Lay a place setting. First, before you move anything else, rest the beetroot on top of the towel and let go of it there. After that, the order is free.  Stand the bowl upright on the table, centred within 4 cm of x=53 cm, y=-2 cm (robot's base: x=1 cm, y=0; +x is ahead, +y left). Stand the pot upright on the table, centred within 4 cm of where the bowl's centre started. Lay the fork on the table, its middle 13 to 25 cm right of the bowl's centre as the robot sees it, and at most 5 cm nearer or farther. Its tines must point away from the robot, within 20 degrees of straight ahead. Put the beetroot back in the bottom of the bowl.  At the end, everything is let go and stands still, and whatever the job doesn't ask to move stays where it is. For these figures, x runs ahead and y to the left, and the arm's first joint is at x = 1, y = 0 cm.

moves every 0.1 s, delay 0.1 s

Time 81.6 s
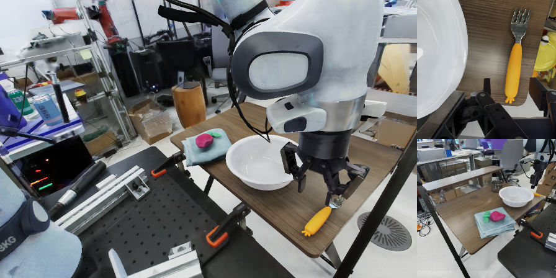C533 R541589323503600500570498429051e460441326

R462475526500493504505
R462478527500493504505
R462479529499493503500
R461481532499492503505
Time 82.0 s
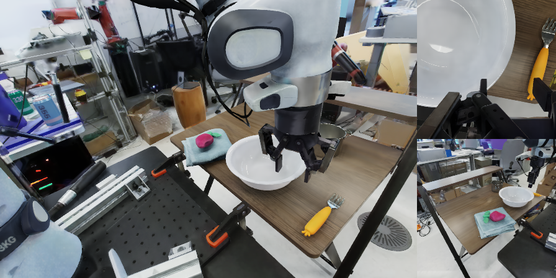C533 R533583333502600500577498436057e452435324

R460483533500492503505
R460484533500492502500
R469487522499494502500
R470488522499494502500
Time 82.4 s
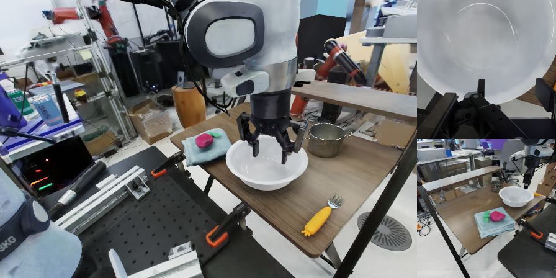C533 R524581344501600500583499445062e446432324

R470490524499494501500
R467490529499493501500
R472492522499495501500
R471493525500494501509
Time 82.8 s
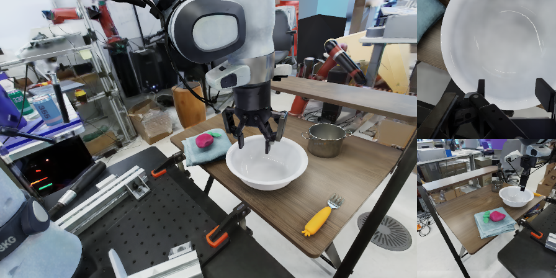C533 R517579353501600500588499452062e443430324

R471493526500493501509
R468493530500492501507
R474493523499494500500
R473494525499494500505
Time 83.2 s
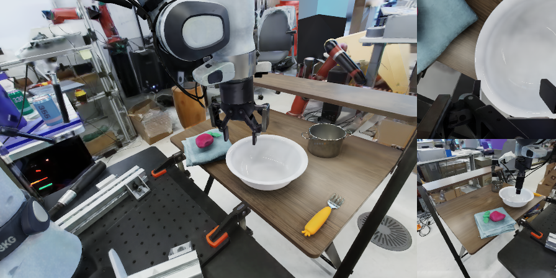C533 R509579362500600501592500460071e440429325

R472495527499493500505
R469495531499492500500
R476495524499495500500
R476495525499494499505
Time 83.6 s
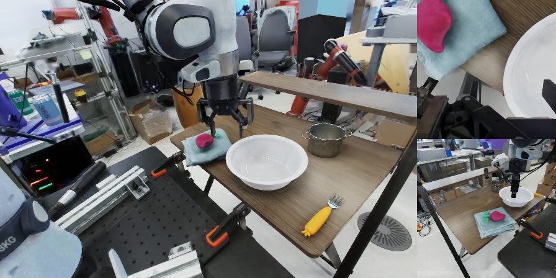C533 R502579371499600500595501468076e437429326

R477495527499494499505
R474496533499492499500
R480496526499495499500
R482498526499495499500
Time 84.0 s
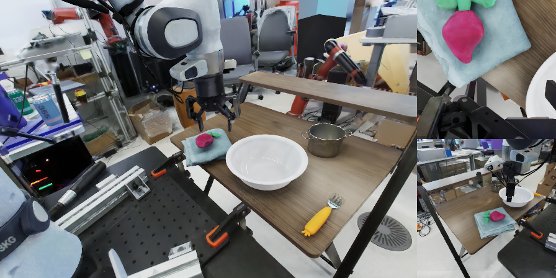C533 R494579380499600501597501476081e435429328

R485500523499496499500
R487502522498497499500
R488503521498497499500
R491504518498498499500
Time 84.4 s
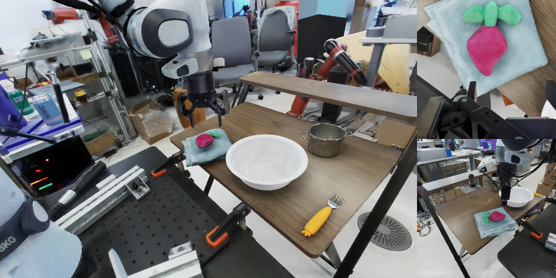C533 R488579387499600502598501482081e433430329

R494504513
R497505511497501499505
R498505509497501499505
R498506509498501499500
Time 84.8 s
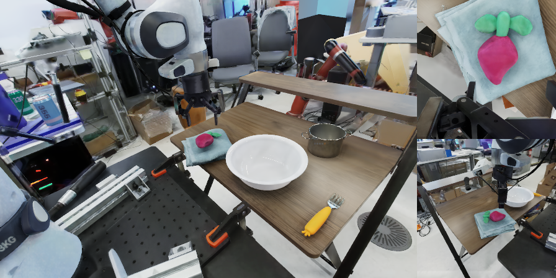C533 R485580391499600502599501485085e432430331

R497507509
R497507509
R497507509498502499500
R499505508498503499500
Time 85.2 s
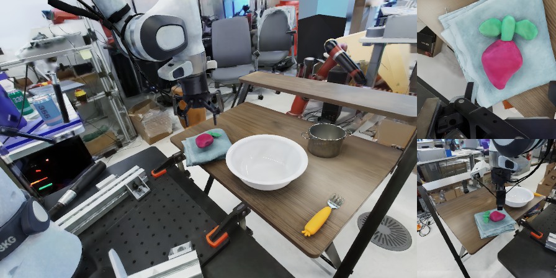C533 R484582392499600501599501487086e432431333

R500503506499503499500
R501502505499503499500
R501501504
R501501503
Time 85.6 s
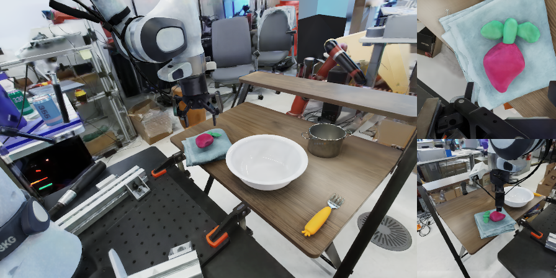C533 R483582393499600501599501487086e432432334

R501501503
R501501503
R501501502
hold
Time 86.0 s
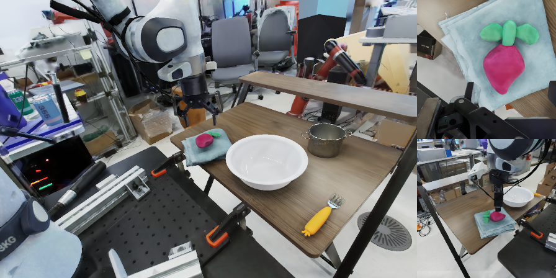C533 R483582394500600501599500484086e432432334

hold
R501500498
R501499498
R501499498
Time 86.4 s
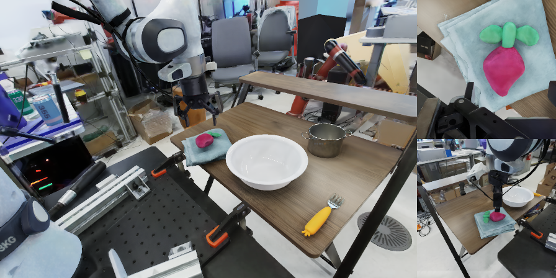C533 R483583395500600500599500484086e432433335

R500499498
R500499498
R500499498
R500499498
R500499498
hold
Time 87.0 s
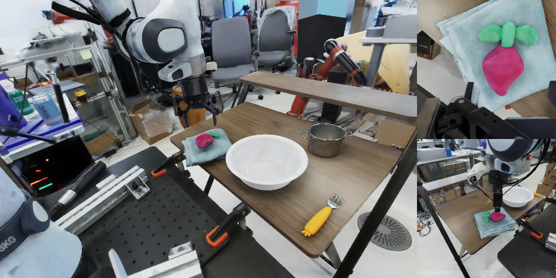C533 R484583394500600500599500484086e432433335

hold
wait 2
R499503503500506500500
R498507506500512500500
R498514507500515500500
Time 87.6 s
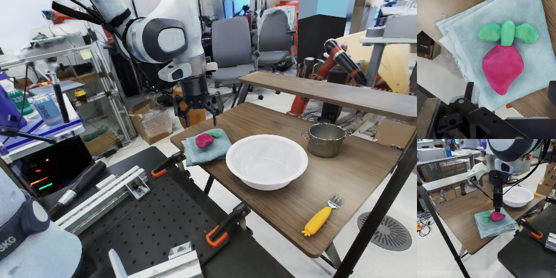C533 R484583394500600500598500481086e432433335

R498520507500515500500
R499531507500511500500
R500540507501507500500
R501540508502504499500e501527534
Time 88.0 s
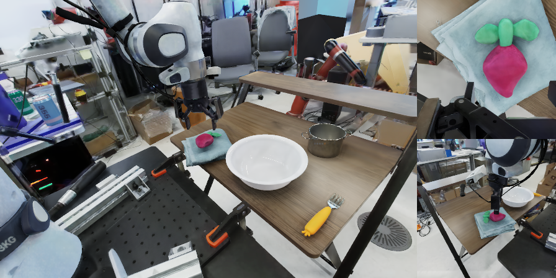C533 R483587394499600498595500470086e432435338

R502537508e501525530
R504527507
R504518508
R503511508502499499495
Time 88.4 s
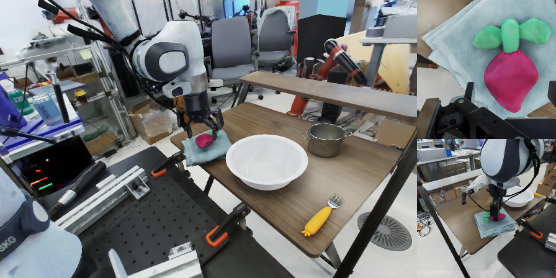C533 R482596394499600497594500466086e432440345

R502507508503499499495
R501506507503499499493
R501506506503499499500
R500506506503499499460
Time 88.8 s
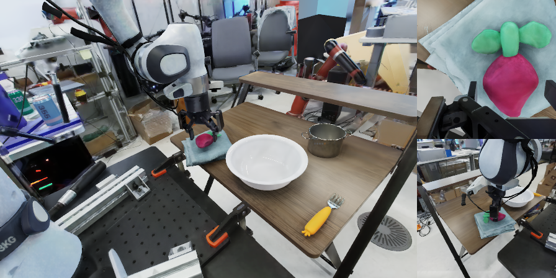C533 R483597395499600497594500466079e433441346

R501506505503499499460
R501506504502499499460
R501504502501499500460
R501503501501500500460
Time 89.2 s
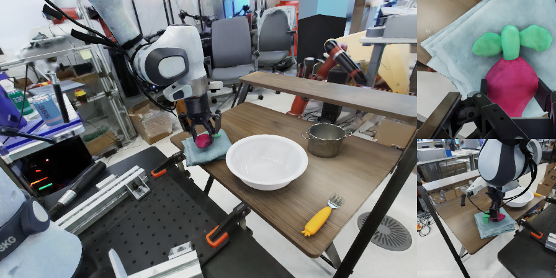C533 R483598396500600499594500467055e432442347

R501501501500500500460
R501500500500500500460
R501500500500500500460
hold
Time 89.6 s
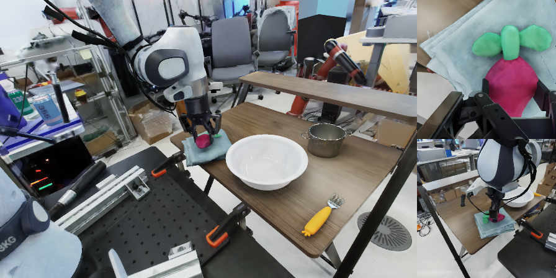C533 R483598396500600500594500467053e433443347

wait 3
R500489499
R500479499
R500469499
R499460498
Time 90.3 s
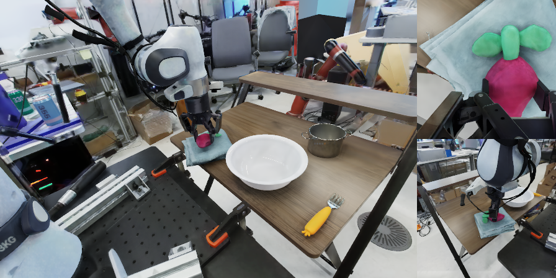C533 R484597397501600500595500467053e432442347

R495465496e484478479
R491473494e486482483
R489482492498502502490
R488489490498502502490
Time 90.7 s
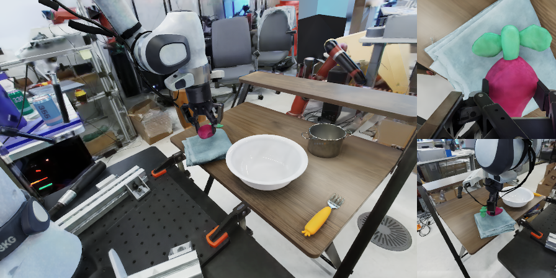C533 R486590399502600502595499469053e430439344

R489492489498502502490
R490492490498502502490
R491492492
R493492496
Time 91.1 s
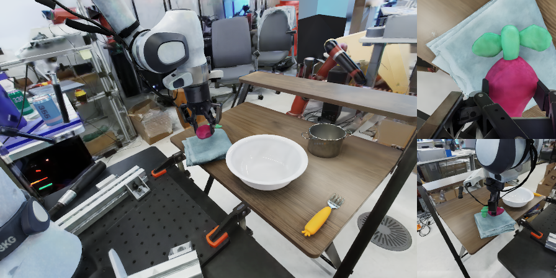C533 R484589397501600500595499468053e429438343

R496494498
R499497499
hold
R502501500
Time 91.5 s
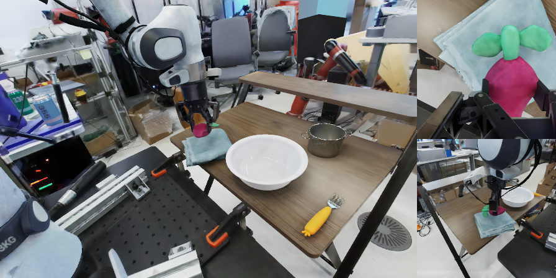C533 R483587396500600500594500467053e428436341

R502502500
R502502501
R502502501
R502502501
R502502501
R502502501
R502502501
R504493499
R506483497
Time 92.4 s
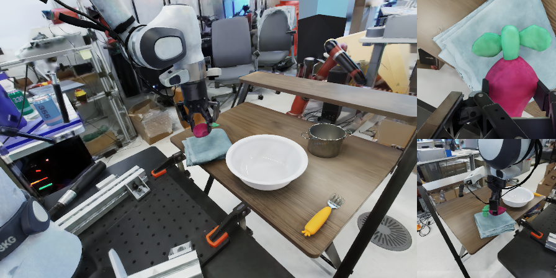C533 R483587396500600500594500467053e428436341

R512475490
R516468485
R521469478
R523473471
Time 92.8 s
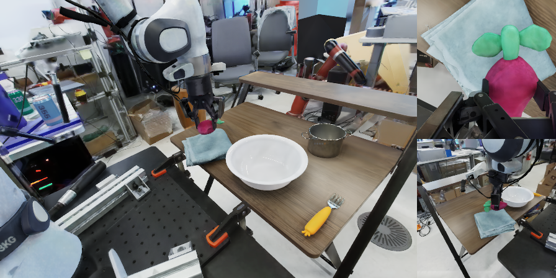C533 R488582393501600498595498467053e429434338

R520479471
R521486468502499502490
R523490468502498502490
R526492466502497502490
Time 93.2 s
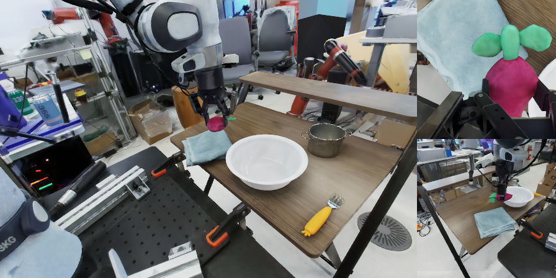C533 R497577384501600498594498465053e431431332

R520493474502497502490
R520494474502497502490
R522496474502497501490
R524498472502497501490
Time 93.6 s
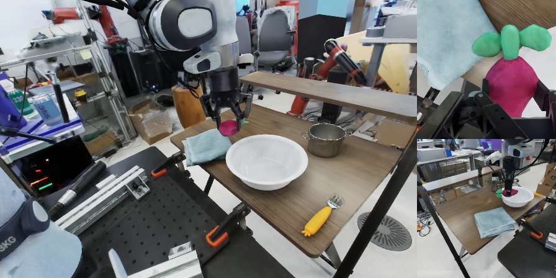C533 R506577375501600498594498465053e435431330

R527503470502497501490
R529507469502498501490
R522508477502498501490
R522517481502498501490
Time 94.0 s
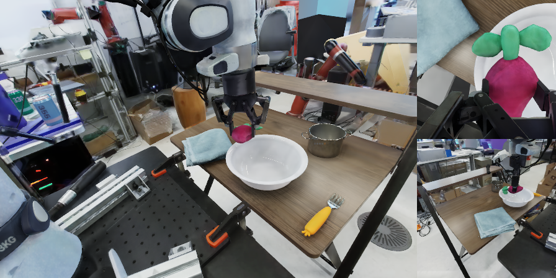C533 R514577364501600498594499466053e439431329

R523524484502498501490
R519521492502498500490
R521529494
R521534497502498498490
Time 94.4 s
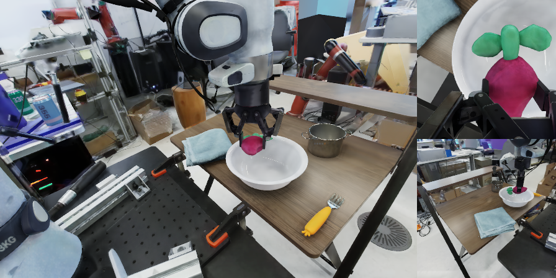C533 R518582357498600498594501466053e443433330

R518530500503498498490
R515532501502498498490
R513530503
R511528505502499499490
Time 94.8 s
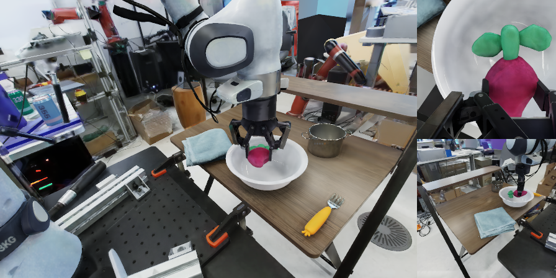C533 R521589354499600498594501466053e448438334

R511526505503499499490
R510522505503499498490
R510518505503499498490
R508516506502499498490
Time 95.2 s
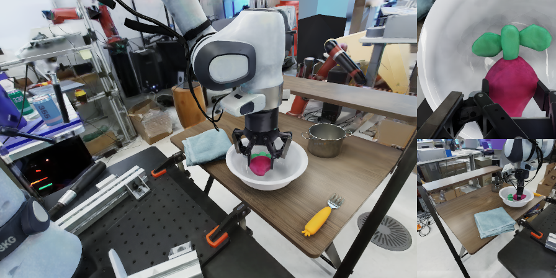C533 R522596354498600498594501466053e452442337

R508514507502499498490
R507514507503499498490
R507515507503499498490
R507513506503498498490
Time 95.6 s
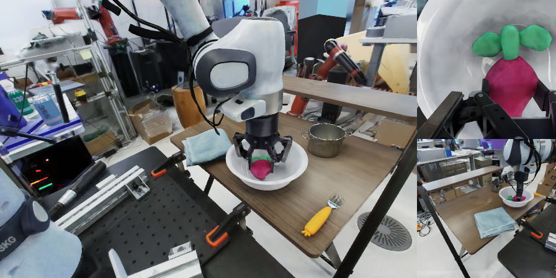C533 R522599354498600497594501466053e453444338

R507510505502498498490
R507507505502499498490
R507505506503499498490
R506505506503499498490
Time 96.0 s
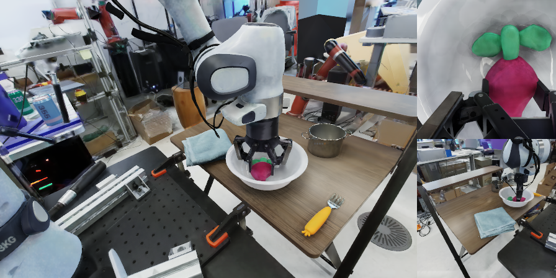C533 R523601354498600497594501466053e454446339

R506504506503499498490
R505504504
R504503502
R502502501
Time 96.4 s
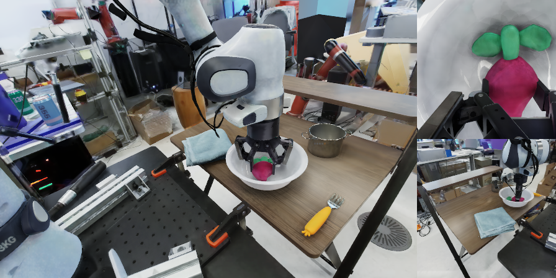C533 R524601355500600499594500467053e455446339

hold
hold
hold
hold
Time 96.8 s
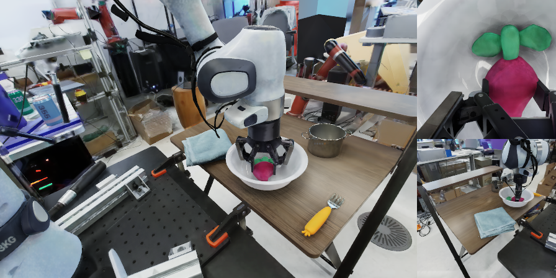C533 R524602355500600500594500467053e456447339

R499500500500500500529
R499500500500500500528
R499500500500500500529
R500500499500500500522
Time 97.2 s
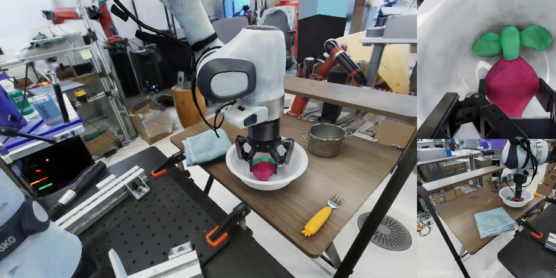C533 R524602356500600500594500467064e456447339

R500500499500500500513
R500500499500500500505
hold
hold
